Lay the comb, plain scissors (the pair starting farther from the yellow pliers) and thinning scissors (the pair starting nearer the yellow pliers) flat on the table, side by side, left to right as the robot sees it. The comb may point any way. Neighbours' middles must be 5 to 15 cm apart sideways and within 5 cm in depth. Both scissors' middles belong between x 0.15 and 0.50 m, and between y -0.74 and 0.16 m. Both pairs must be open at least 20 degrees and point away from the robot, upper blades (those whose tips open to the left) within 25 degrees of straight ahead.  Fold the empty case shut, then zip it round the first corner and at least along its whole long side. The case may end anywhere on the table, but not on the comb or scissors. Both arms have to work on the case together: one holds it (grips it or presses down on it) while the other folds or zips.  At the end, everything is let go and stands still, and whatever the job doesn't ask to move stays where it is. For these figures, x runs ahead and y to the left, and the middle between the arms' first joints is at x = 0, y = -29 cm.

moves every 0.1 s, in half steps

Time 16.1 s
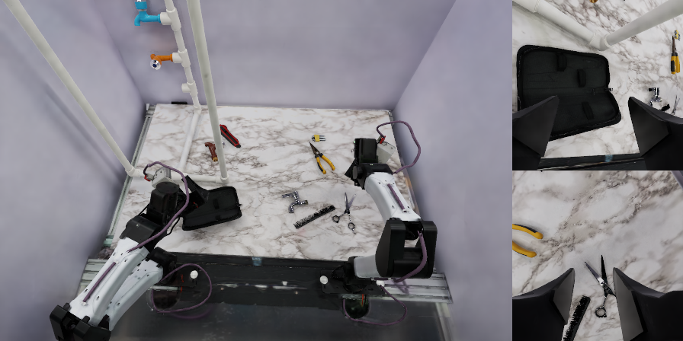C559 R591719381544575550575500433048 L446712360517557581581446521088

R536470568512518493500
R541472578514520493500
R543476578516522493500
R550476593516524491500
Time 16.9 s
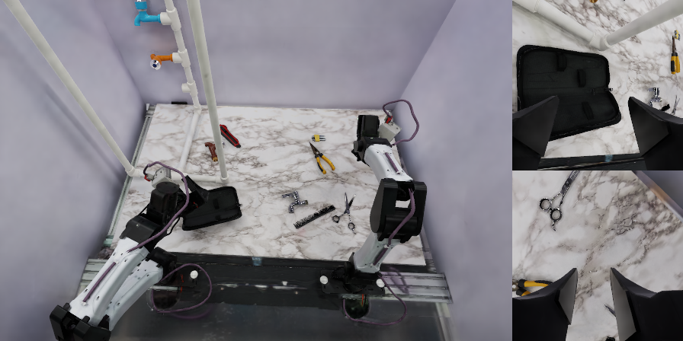C559 R600719402554571545564500423043 L446712360517557581581446521088

R552496593517526489500
R551502589515526489500
R551506587515526489500
R551510583516526491500
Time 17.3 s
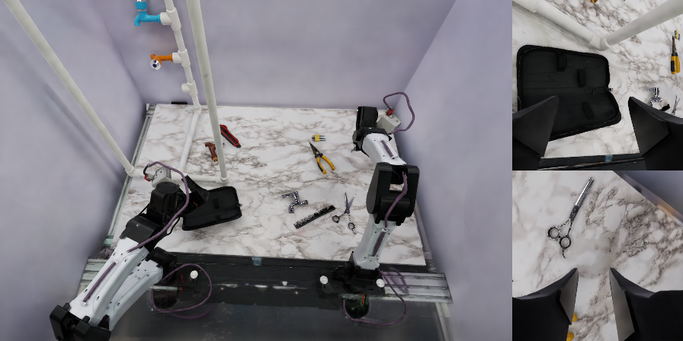C559 R607723416561568542557500418041 L446712360517557581581446521088

R551512579516524491500
R549516575515524489500
R546518573515524489500
R542524570513522489500
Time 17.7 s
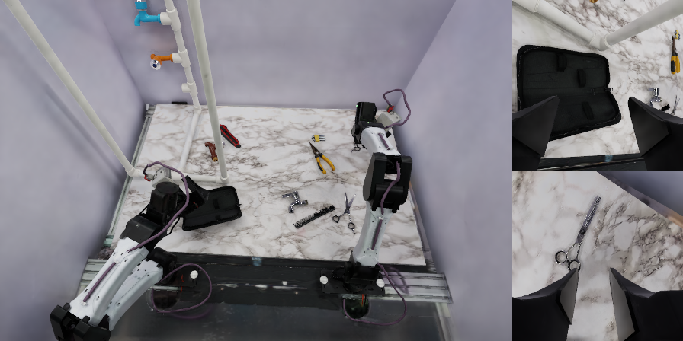C559 R612728426565565539550501414041 L446712360517557581581446521088

R542526568511522489500
R541530558510520491500
R539528548510520491500
R534526534506518492500
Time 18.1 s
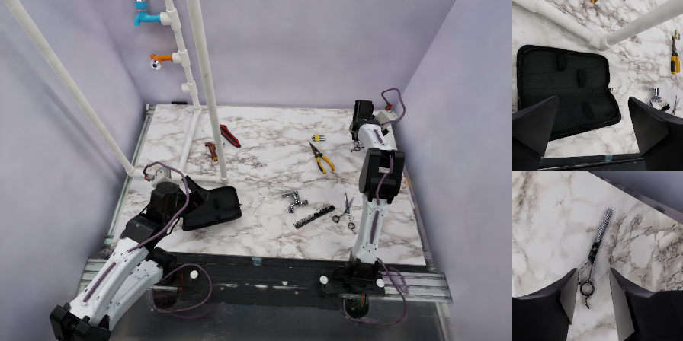C559 R615735435569563537545503411041 L446712360517557581581446521088

R527522524504516492500
R521518517504512494500
R519516509502512494500
R516514505500510494500
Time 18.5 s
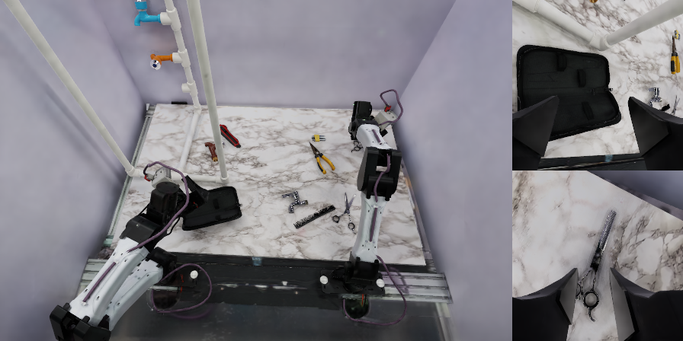C559 R617739437570562535543502410041 L446712360517557581581446521088

R518514507502510494500
R516516505500510496500
R516516507500510496500
R516512507502510496500
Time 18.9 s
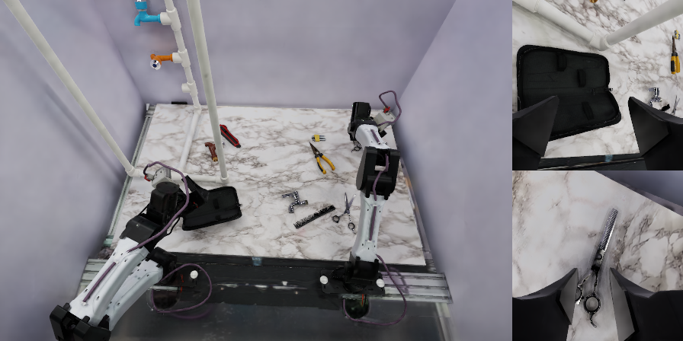C559 R617741438570562534542501409041 L446712360517557581581446521088

R516506503502508494500
R516502501502508494500
R516498501502508494500
R516498501502508494500
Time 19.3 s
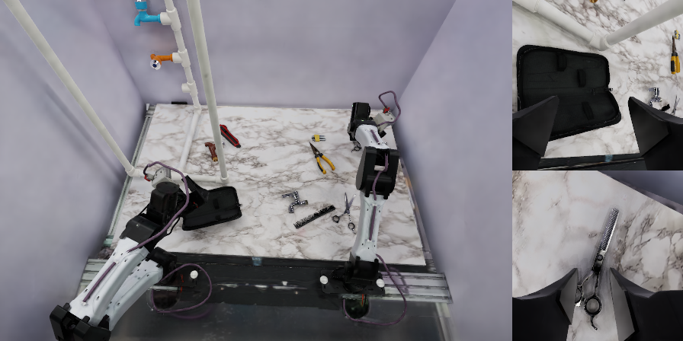C559 R617742438571562533542501409041 L446712360517557581581446521088

R516498501502508494500
R514498501502506496500
R510500501502506498500
R504498502
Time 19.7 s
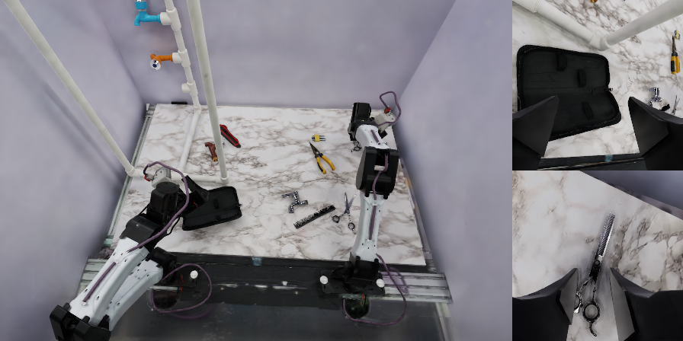C559 R619742438573561531539501408041 L446712360517557581581446521088

hold
hold
R496502498
R496502498
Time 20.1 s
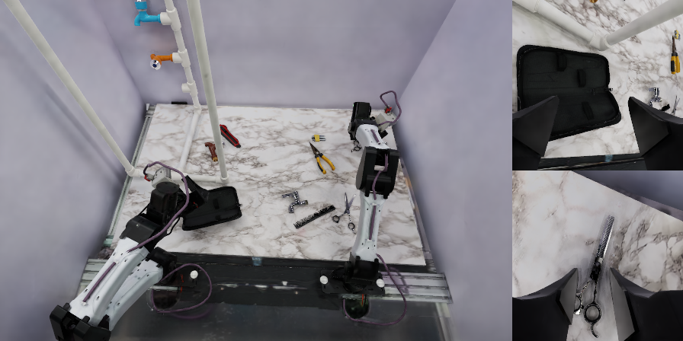C559 R619742438573560531538501407041 L446712360517557581581446521088

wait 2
R494504504
R493506510
R492512508498498500500
R492516506
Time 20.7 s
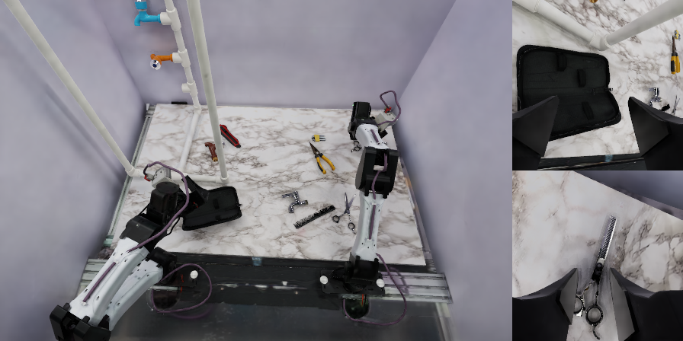C559 R619743439573561531538501407041 L446712360517557581581446521088

R492520498494498500500
R492520498
R492518498
R494510500
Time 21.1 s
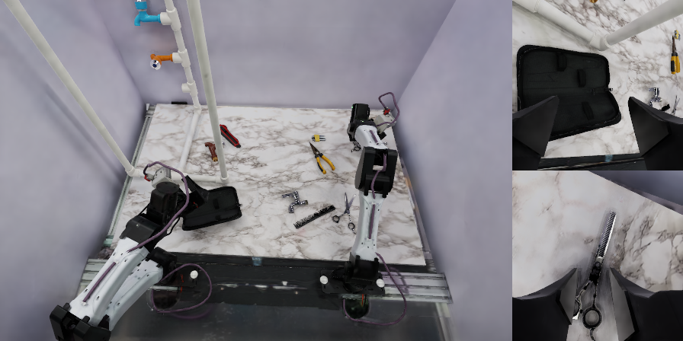C559 R619745438573561529538499407041 L446712360517557581581446521088

R494504502
R494502502
R494502502
R494502502
R496502502
R496502500
hold
R498502500498500500460
R500502500498500500460
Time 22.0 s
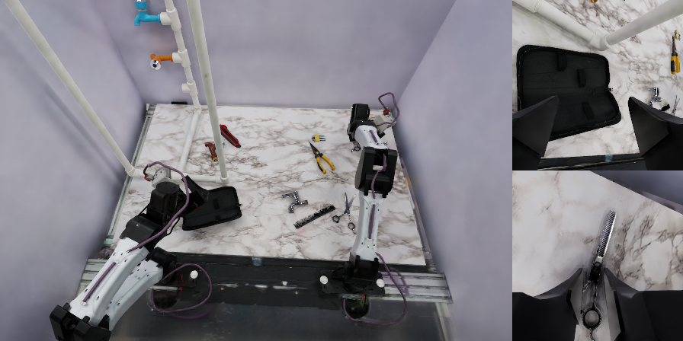C559 R619745439573561529538499407020 L446712360517557581581446521088

R500502500498500500473
R498506498498498500488
R498502498498498500488
R498502498498498500488
R498490498
R498478498
R498460498
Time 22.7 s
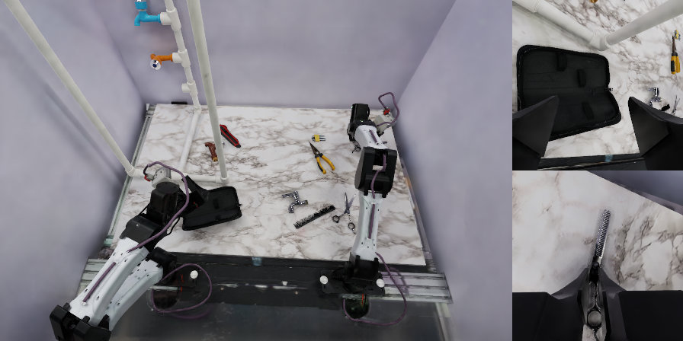C559 R620746438574561529537499407013 L446712360517557581581446521088

R498442496
R500436498502492500490
R502434498504488500490
R504436494506482500490
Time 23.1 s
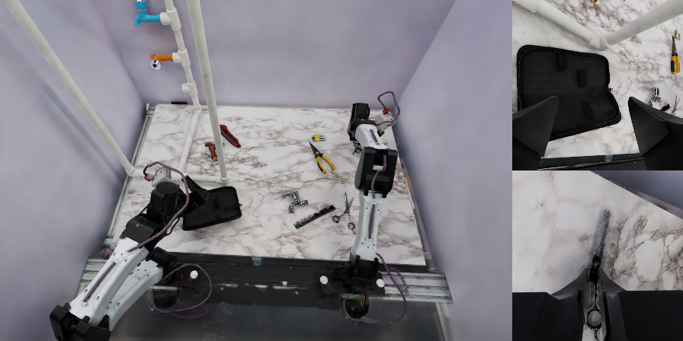C559 R619745436573563527540493408013 L446712360517557581581446521088

R502428498510478501490
R500422502514476501490
R506420508518476501490
R510422505520474501490
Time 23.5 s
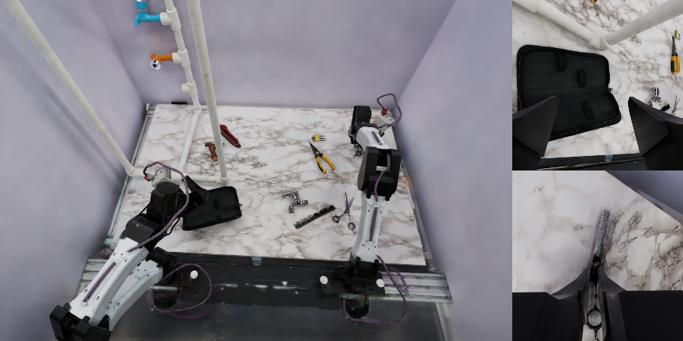C559 R618744433570564531548490413013 L446712360517557581581446521088

R512424501520474501490
R512424501520472501490
R510422503522472501490
R506422502522472501490
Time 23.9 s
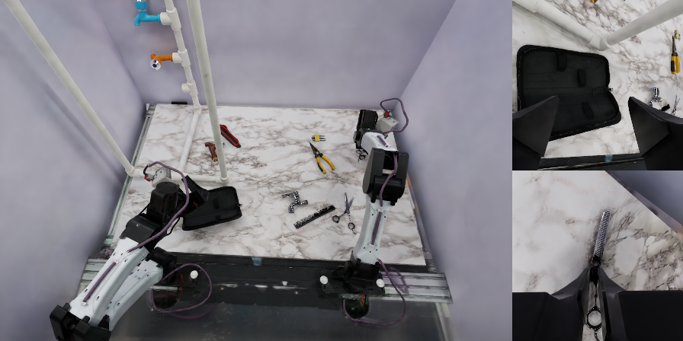C559 R619743428565566538557490418013 L446712360517557581581446521088

R504424498522470501490
R502426494522470501490
R502428492522470501490
R501428490524470501490
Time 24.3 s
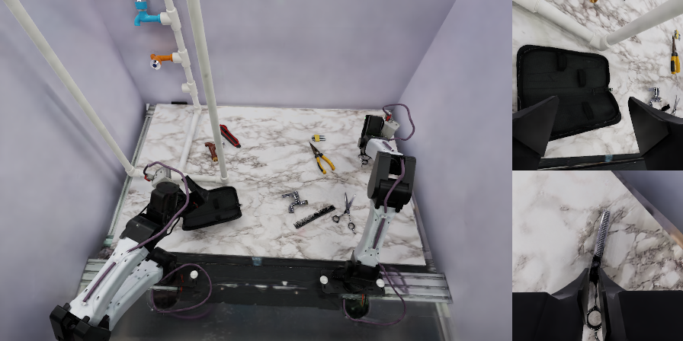C559 R618741422559567546567491426013 L446712360517557581581446521088

R499430488524468501490
R499432484524468501490
R497432484524466499490
R495434482524466499490
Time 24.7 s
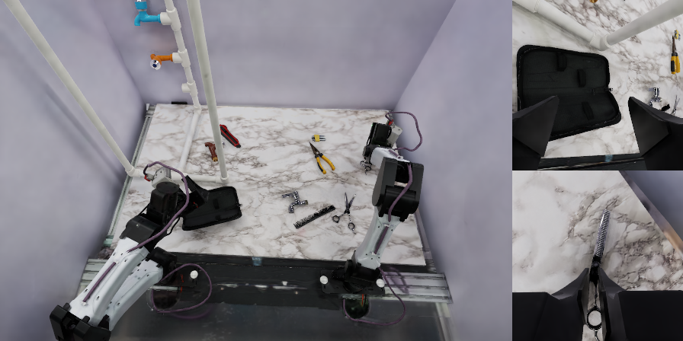C559 R618740414551568553576493435013 L446712360517557581581446521088

R493436478524464499490
R492438474522464499490
R492438472522464499490
R490440469524464499490
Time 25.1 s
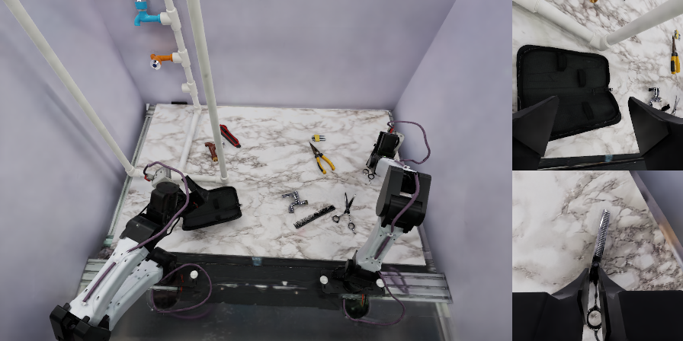C559 R617739406543568559584495446013 L446712360517557581581446521088

R486444463524464499490
R484448459522462499490
R483450457522462499490
R481452455522460497490
